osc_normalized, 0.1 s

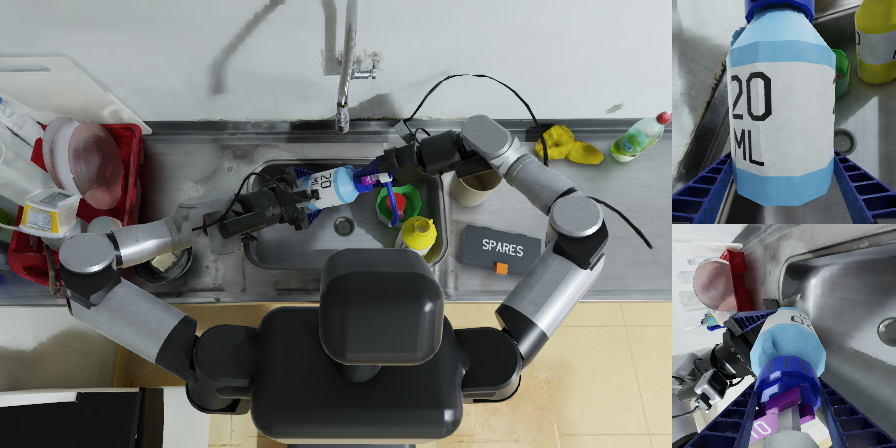R 426 -35 274, 0 87 -50, -1 -50 -87, 56. L 422 77 210, 47 -71 -53, -87 -25 -43, 88. Camera -18 29 1218, 33 0 -94, -1 -100 0

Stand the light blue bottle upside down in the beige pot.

[0.000, 0.000, 0.000, -0.003, -0.170, 0.104, 0.70, 0.000, 0.000, 0.000, 0.005, -0.003, -0.001, 0.07]
